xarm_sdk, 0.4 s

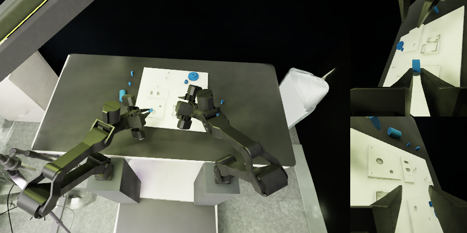R 286 -58 131, 63 62 -47, 72 -25 65, 38. L 238 78 130, 64 -66 -39, -67 -22 -71, 8. Camera -190 -45 887, 47 0 -88, 3 -100 1
right.set_servo_cartesian([286.2, -57.8, 131.0, 126.1, -36.9, 110.6])
right.set_gripper_position(372)
left.set_servo_cartesian([238.5, 78.2, 129.7, -118.8, -35.6, -118.3])
left.set_gripper_position(75)

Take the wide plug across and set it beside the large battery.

right.set_servo_cartesian([370.3, -78.8, 100.3, 158.5, -43.3, 62.8])
right.set_gripper_position(385)
left.set_servo_cartesian([265.0, 152.6, 89.7, -147.3, -51.4, -70.1])
left.set_gripper_position(0)
